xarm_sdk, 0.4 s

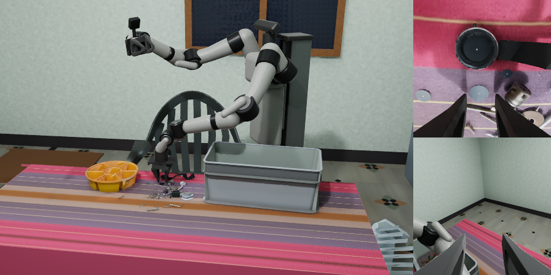R 529 43 560, -25 97 3, 96 25 -10, 37. L 506 99 21, -1 1 -100, -89 46 1, 29. Camera 922 1757 829, -33 -88 -34, -94 35 0
right.set_servo_cartesian([529.0, 43.2, 560.0, -74.8, -84.1, -0.7])
right.set_gripper_position(349)
left.set_servo_cartesian([506.4, 98.9, 20.9, 179.6, 0.2, -117.7])
left.set_gripper_position(275)

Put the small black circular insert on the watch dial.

right.set_servo_cartesian([529.2, 43.0, 560.1, -74.9, -84.1, -0.6])
right.set_gripper_position(355)
left.set_servo_cartesian([508.1, 98.2, 13.3, 180.5, 0.2, -117.7])
left.set_gripper_position(285)
